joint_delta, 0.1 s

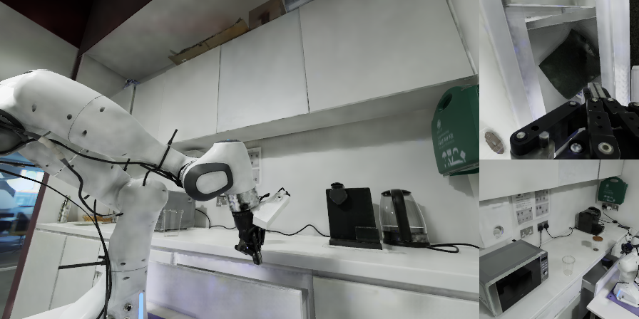R joints -12 -63 -79 -164 -53 136 -121, 173 -331 401, 47 -2 -88, -87 17 -47, 0. Camera -365 -583 530, 83 49 26, 50 -86 2

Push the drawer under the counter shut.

R476461489514538464490499
